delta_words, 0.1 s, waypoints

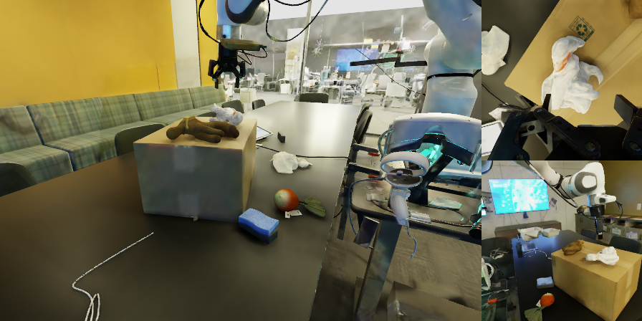R -55 70 962, -6 99 8, -87 -1 -48, 85. Camera 483, 0 37 93, 100 0 0

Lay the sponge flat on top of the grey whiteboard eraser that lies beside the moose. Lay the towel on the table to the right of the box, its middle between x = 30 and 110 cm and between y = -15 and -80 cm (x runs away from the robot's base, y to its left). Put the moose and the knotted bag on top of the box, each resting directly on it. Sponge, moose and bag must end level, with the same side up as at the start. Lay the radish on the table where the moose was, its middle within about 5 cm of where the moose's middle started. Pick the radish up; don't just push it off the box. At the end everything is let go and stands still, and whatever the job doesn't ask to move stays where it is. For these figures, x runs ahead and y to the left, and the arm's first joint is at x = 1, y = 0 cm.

R right 6 up 9 tipaway 1 tipright 1 open 1
